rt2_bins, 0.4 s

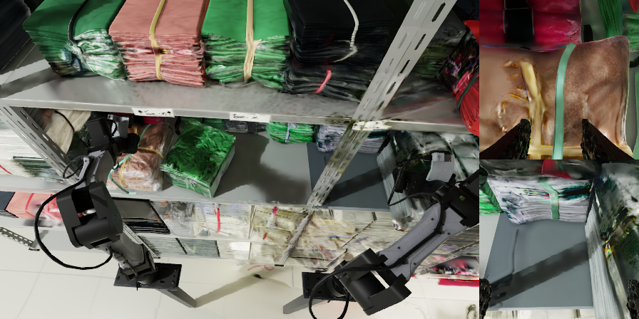R 265 -477 307, 83 -1 -56, -2 -100 -1, 94. L 442 433 179, 78 -5 -62, -6 -100 1, 38. Camera -147 1 954, 55 3 -83, 6 -100 1

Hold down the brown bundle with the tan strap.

0 128 128 128 128 128 128 0 130 128 121 128 128 128 153
